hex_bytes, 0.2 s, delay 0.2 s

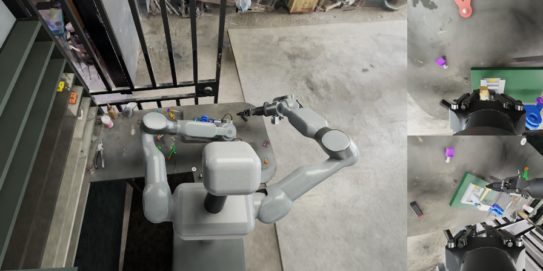R 207 1079 751, -70 64 31, -70 -54 -46, 20. L 116 1179 688, 4 88 47, -100 0 9, 19. Camera 1283, 0 87 49, 100 0 0

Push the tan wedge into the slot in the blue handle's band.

800800800800800800C667B67FE82E800800800FFF
